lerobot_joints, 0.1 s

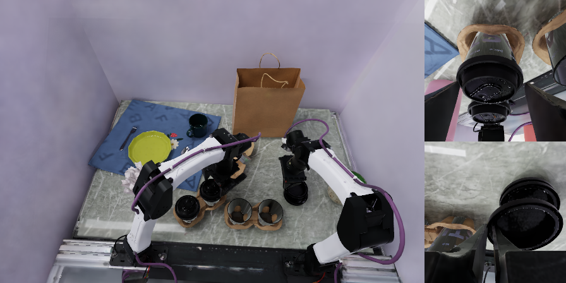R joints 13 93 69 -59 -4 9, 265 -225 93, 12 10 -99, 9 -99 -9, 9. L joints -47 117 106 -80 1 -1, 236 44 122, -1 0 -100, -73 -69 1, 86. Camera -120 39 935, 56 3 -83, 5 -100 0
{"right_j1.pos": 13.1, "right_j2.pos": 92.5, "right_j3.pos": 68.6, "right_j4.pos": -58.6, "right_j5.pos": -3.9, "right_j6.pos": 8.6, "right_grip.pos": 11, "left_j1.pos": -47.5, "left_j2.pos": 116.8, "left_j3.pos": 106.1, "left_j4.pos": -80.3, "left_j5.pos": 0.6, "left_j6.pos": -0.7, "left_grip.pos": 99}

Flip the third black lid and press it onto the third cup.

{"right_j1.pos": 11.5, "right_j2.pos": 92.0, "right_j3.pos": 77.6, "right_j4.pos": -67.6, "right_j5.pos": -17.8, "right_j6.pos": 9.1, "right_grip.pos": 7, "left_j1.pos": -46.5, "left_j2.pos": 110.0, "left_j3.pos": 108.4, "left_j4.pos": -79.8, "left_j5.pos": 3.2, "left_j6.pos": 3.1, "left_grip.pos": 100}
